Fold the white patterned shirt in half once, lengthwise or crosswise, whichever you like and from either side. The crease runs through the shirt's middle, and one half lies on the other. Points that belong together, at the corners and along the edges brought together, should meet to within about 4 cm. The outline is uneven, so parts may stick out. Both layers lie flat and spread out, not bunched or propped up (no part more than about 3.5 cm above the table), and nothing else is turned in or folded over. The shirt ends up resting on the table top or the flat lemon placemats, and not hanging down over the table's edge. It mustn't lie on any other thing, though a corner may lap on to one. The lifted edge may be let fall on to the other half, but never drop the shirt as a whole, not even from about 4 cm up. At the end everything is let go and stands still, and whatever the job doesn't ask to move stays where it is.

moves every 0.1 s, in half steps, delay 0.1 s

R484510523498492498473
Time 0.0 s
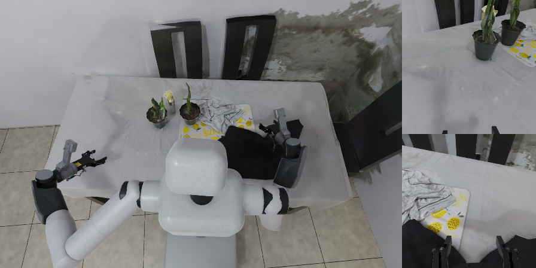C563 R589768399484558580598498521071e576761278 L375771356545560566584496446071e391714247

R468522547496484498473
R458524559496480498482
R473514540498486498500
R473512540496486498500
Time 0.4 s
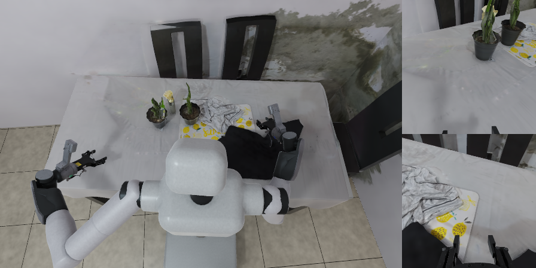C563 R582772407476560576595498531044e579760285 L375771356545560566584496446071e391714247

R468520551496484498500
R461522561496480496500
R473514542498486498500
R475510542498488498500
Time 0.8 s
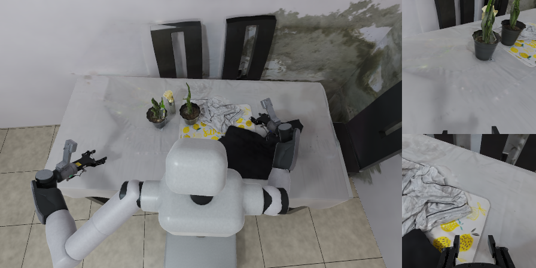C563 R576777416469563571591498542044e582758295 L375771356545560566584496446071e391714247

R468518549496484498500
R458522559494480496500
R475512542496486498500
R475510542498486498500
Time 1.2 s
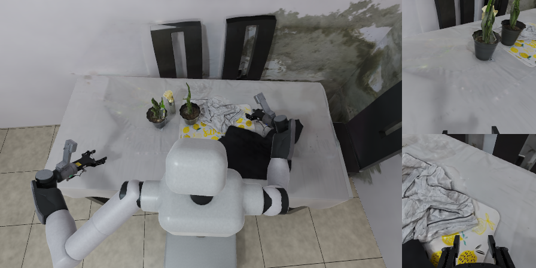C563 R569781425462566565585498552044e583754305 L375771356545560566584496446071e391714247

R470520550496484498500
R460524557496482498500
R471512542498488498500
R475516536498488498500
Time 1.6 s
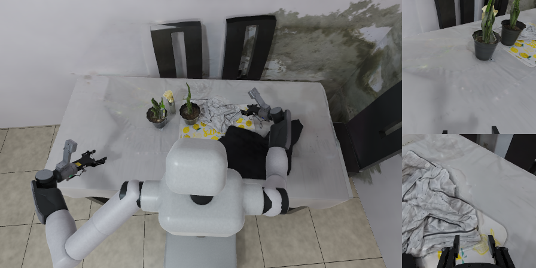C563 R563786434456568559580499560044e582749316 L375771356545560566584496446071e391714247

R475522536498486498500
R475522534496488500500
R478516530496490500500
R482512523498492500500
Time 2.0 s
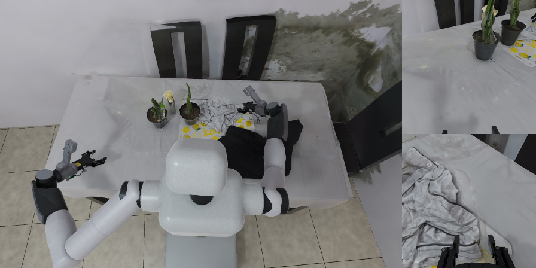C563 R559791440452570554574500567044e580744325 L375771356545560566584496446071e391714247

R485508519498494500500
R489506513498496500500
R491504513
R491506511
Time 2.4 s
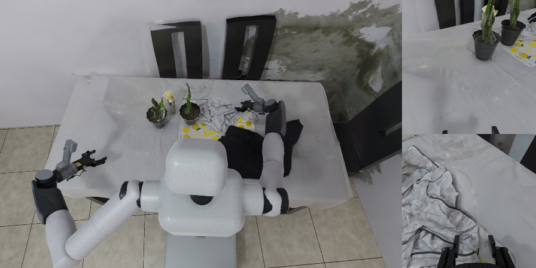C563 R557793443451570551572500569044e579741330 L375771356545560566584496446071e391714247

R491506511
R491504509
R491504509
R493504509
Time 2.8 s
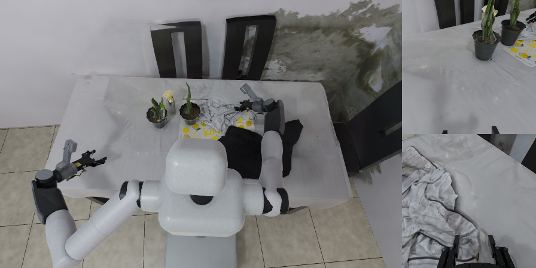C563 R556794444451570551572500569044e578739332 L375771356545560566584496446071e391714247

R494502504
R496498502
hold
hold
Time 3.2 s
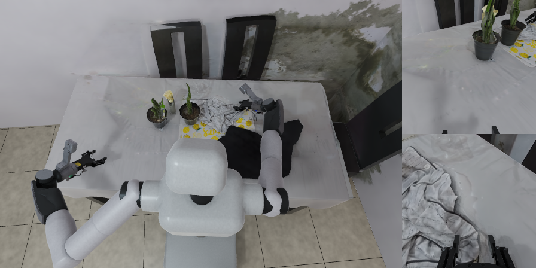C563 R555794445450570551572500569044e577739333 L375771356545560566584496446071e391714247

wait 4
R500504504
R500508506
R500512504
R500508502
R500508502
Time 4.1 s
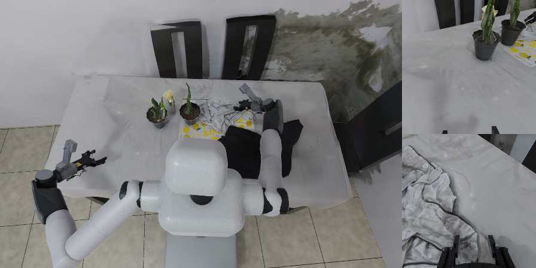C563 R555796446450570551572500569044e576738334 L375771356545560566584496446071e391714247

R500508504
R500508502
R500508502
R500510502
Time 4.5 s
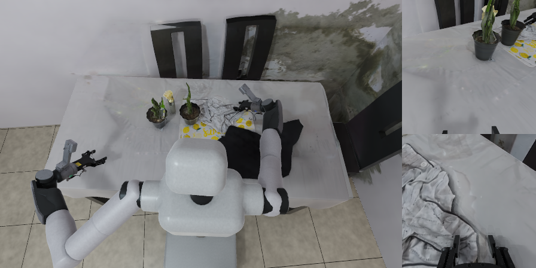C563 R555797446451570551572500569044e576737335 L375771356545560566584496446071e391714247

R500512500
R500512498
R500500500
hold
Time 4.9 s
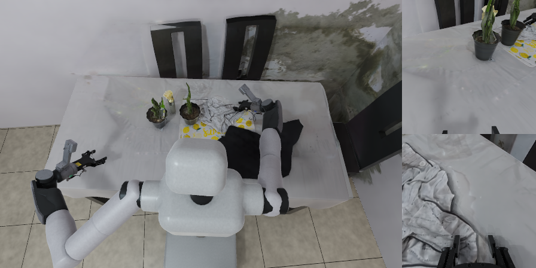C563 R555798447450570552572500569044e576736335 L375771356545560566584496446071e391714247

hold
hold
hold
R500504500502500500460
